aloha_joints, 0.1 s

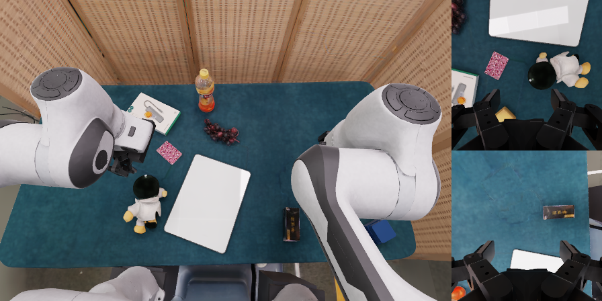R joints 1 -34 4 -153 2 119 50, 358 -223 294, 1 0 -100, -100 5 -1, 85. L joints 0 -31 0 -156 -1 125 52, 362 247 261, 1 -1 -100, -99 12 -1, 68. Camera 169 -7 878, 35 3 -93, 10 -100 1
[-0.002, -0.538, -0.001, -2.717, -0.018, 2.188, 0.909, 0.80, 0.011, -0.597, 0.064, -2.666, 0.034, 2.081, 0.881, 1.00]

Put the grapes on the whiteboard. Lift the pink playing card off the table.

[-0.025, -0.346, 0.015, -2.691, -0.003, 2.336, 1.014, 0.80, 0.031, -0.467, 0.107, -2.612, 0.070, 2.140, 0.956, 1.00]
